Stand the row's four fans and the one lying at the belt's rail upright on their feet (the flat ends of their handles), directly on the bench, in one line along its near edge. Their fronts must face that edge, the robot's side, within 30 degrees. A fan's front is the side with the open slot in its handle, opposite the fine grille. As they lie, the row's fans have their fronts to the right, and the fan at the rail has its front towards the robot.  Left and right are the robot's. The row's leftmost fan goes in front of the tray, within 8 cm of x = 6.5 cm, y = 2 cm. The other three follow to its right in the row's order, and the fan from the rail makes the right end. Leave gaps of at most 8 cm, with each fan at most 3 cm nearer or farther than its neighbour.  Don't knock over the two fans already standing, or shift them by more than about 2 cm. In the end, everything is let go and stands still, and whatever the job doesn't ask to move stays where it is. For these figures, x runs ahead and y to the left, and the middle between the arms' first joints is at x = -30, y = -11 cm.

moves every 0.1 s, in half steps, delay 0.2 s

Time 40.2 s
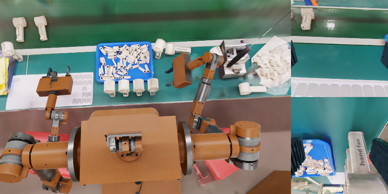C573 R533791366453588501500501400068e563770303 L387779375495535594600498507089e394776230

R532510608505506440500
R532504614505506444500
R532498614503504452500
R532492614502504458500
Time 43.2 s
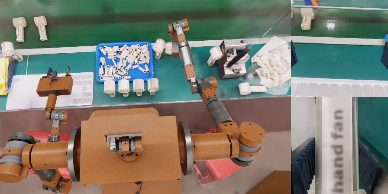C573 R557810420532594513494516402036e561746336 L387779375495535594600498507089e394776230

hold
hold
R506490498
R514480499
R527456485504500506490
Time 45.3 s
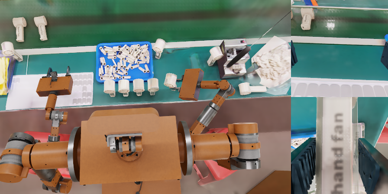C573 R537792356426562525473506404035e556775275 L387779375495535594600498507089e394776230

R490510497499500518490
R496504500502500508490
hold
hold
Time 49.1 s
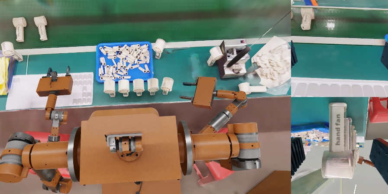C573 R551791348414545525472499404069e565777273 L387779375495535594600498507089e394776230

hold
hold
hold
hold
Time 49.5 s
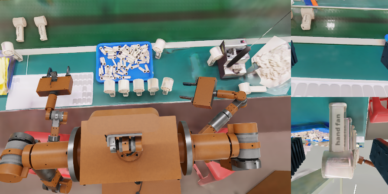C573 R551791348414545525472499404069e565777273 L387779375495535594600498507089e394776230

done
